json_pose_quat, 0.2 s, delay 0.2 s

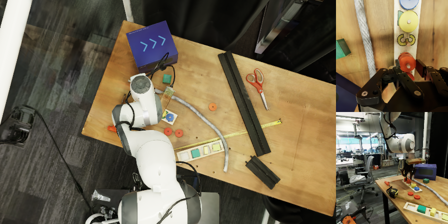R 594 97 48, 0 0 -100, -91 41 0, 35. Camera 332 -14 1374, 17 1 -99, 6 -100 0
{"arm": {"position": [0.594, 0.097, 0.048], "rotation": [0.001, -0.542, 0.840, 0.000], "gripper": 0.035}}

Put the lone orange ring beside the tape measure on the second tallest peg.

{"arm": {"position": [0.594, 0.098, 0.048], "rotation": [0.002, -0.542, 0.840, -0.001], "gripper": 0.055}}
